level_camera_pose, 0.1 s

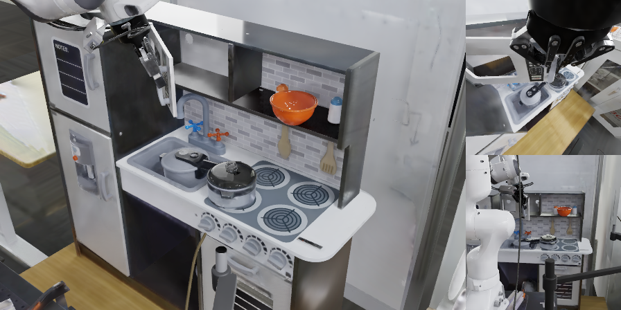R -167 480 1125, 36 93 9, 24 0 -97, 18. Camera 778, 0 52 86, 100 0 0
R458620531536593509524500403018

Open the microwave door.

R446620530537593503507500400000
